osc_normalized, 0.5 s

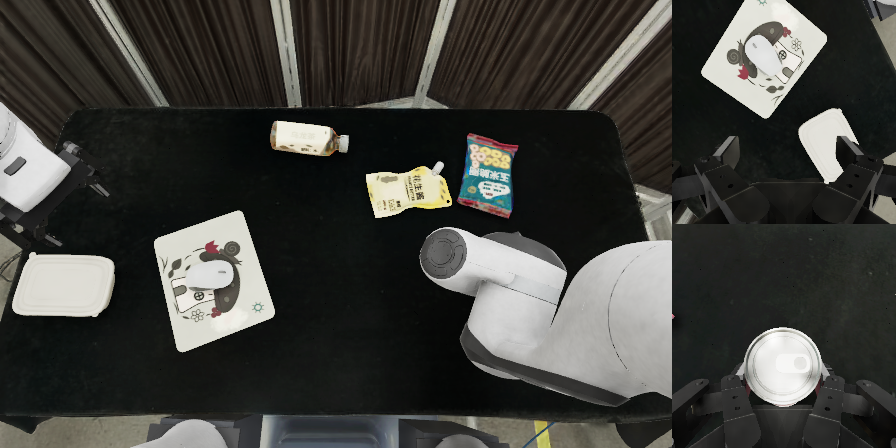R 354 -326 65, 11 -56 -82, -98 -19 -1, 51. L 357 377 306, -3 2 -100, -88 48 3, 85. Camera 148 -11 845, 37 2 -93, 5 -100 0

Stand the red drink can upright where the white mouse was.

[-0.002, 0.000, -0.056, 0.006, 0.003, 0.001, 0.75, 0.000, 0.000, 0.000, 0.000, 0.000, 0.000, -1.00]
